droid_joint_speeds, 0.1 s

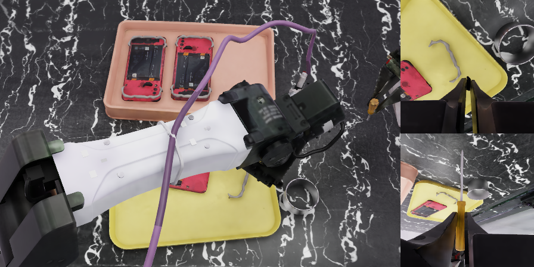R joints -9 114 107 -92 -9 46, 323 -301 158, -12 17 -98, -82 -57 1, 10. L joints -63 124 109 -55 -8 -24, 227 -113 88, 28 -24 -93, -60 -80 2, 7. Camera -6 -7 710, 44 0 -90, 1 -100 0

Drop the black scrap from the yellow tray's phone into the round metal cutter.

[0.00, 0.00, 0.00, 0.00, 0.00, 0.00, 1.00, -0.18, 0.40, 0.59, -0.08, -0.11, -0.06, 1.00]
